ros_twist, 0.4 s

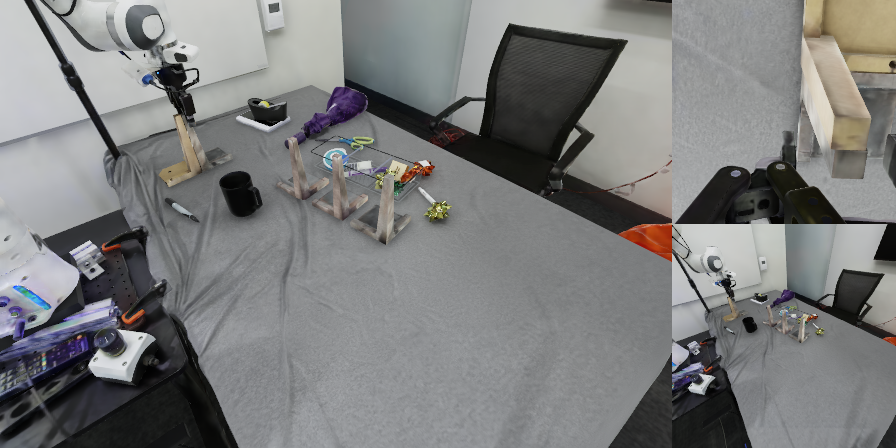R 447 344 174, -1 3 -100, -8 100 3, 56. Camera 263 -713 611, 40 62 -68, 81 -59 -6

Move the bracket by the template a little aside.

twist: {linear: {x: -0.002, y: -0.001, z: -0.001}, angular: {x: 0.00, y: 0.00, z: 0.00}}
gripper: {position: 0.004}
